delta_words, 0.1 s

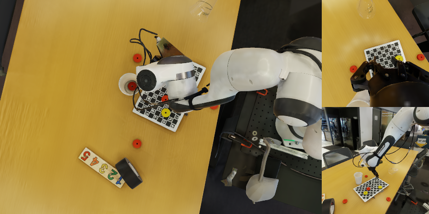R 47 1379 260, 27 91 30, 75 -1 -67, 56. Camera 1473, 0 100 7, 100 0 0

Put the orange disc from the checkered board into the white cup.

R left 3 up 3 near 36 tipnear 5 ccw 2 tipleft 5 open 1
